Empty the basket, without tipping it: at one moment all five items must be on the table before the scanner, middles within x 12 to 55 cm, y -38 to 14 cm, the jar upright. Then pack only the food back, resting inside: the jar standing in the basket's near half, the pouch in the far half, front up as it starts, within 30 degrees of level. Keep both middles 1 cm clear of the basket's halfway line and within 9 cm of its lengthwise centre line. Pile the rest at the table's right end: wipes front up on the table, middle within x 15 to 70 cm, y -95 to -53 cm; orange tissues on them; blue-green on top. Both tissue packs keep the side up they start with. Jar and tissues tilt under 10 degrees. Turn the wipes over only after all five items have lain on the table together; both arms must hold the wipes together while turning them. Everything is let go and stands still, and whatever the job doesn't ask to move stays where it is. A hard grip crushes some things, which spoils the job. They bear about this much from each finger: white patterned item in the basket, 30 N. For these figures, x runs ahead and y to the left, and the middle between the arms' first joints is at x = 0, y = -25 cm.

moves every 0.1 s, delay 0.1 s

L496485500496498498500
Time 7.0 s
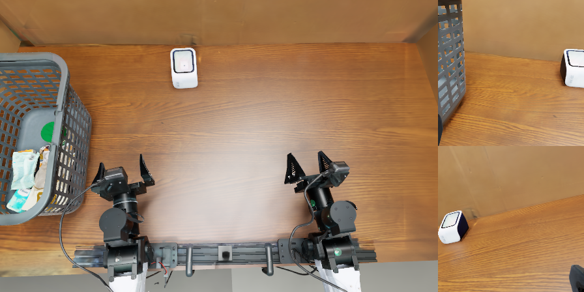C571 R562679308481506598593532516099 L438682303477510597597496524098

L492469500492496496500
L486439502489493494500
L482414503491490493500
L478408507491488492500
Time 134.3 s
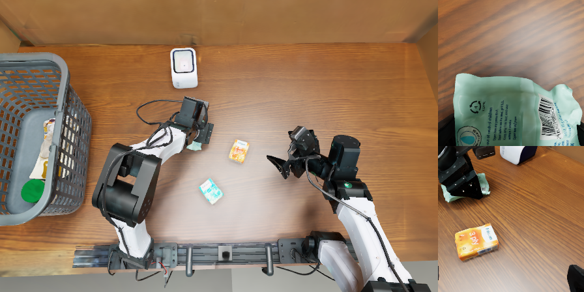C571 R545689317436548560568499573096 L486724344513588546596500474071

L497500501500499501495
L497500501500499500506
L497500501
hold
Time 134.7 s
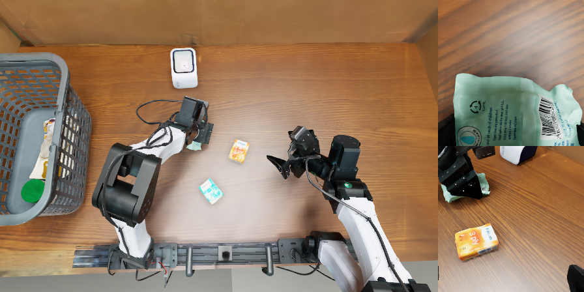C571 R545689317436548560568499573096 L486724345513588546597500474071

hold
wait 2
L497485492
L494469485
R487496507497501507500 L488447484501499499500
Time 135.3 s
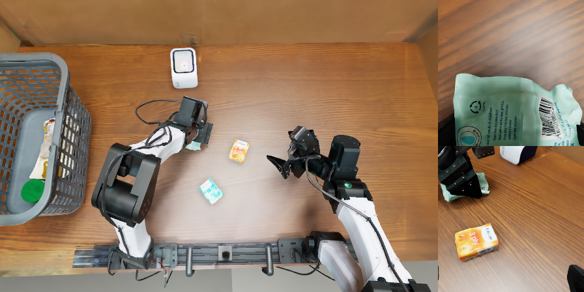C571 R545688317436548560568499573096 L483722340509591541597501475071

R473491514494502514500 L487428490504499496500
R456489521488504523500 L482420507506499492500
R448488525482506529500 L481417523508499489500
R444487528478508533500 L480420530508500487500
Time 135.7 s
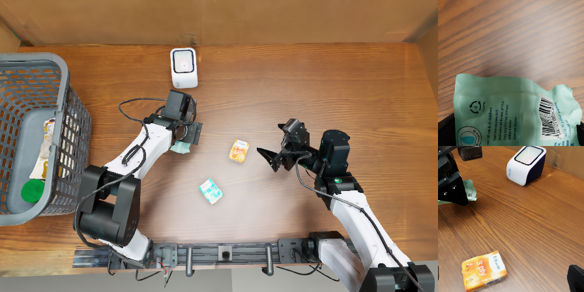C571 R530683324426534558565515575096 L472704341508592539598499482071

R444485530475510534500 L481422527507501486500
R445484531475510535500 L481423527508502486500
R446485532475511535500 L481425527508502486500
R447487532475511535500 L479432527507502486500
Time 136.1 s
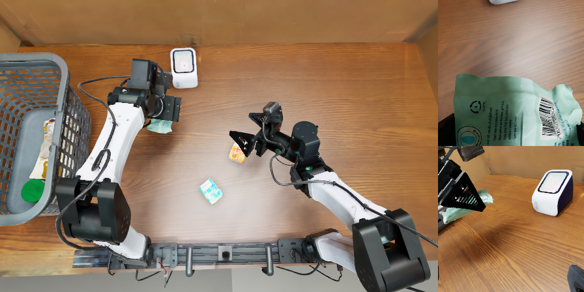C571 R510677332418516556555549567096 L459682349514590542599490488071

R448488532475511535500 L478439526506502485500
R450489533477511535500 L476441525506502485500
R452490533478511535500 L475439524507501485500
R454492531479511535500 L479442522509502485500
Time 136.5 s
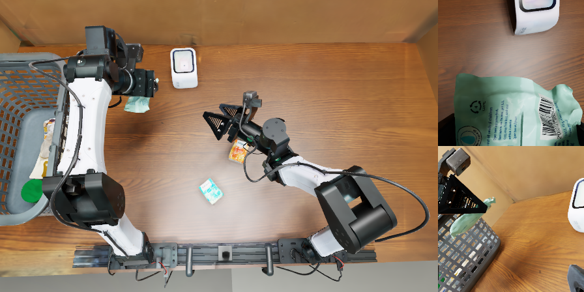C571 R493672340419499558538574555096 L447668356520589542598481493071

R455493530480511535500 L482446519510502486500
R457494529481510536500 L495463512509503489500
R459495529482510536500 L507475507508505492500
R462497527482510536500 L515484502506506494500
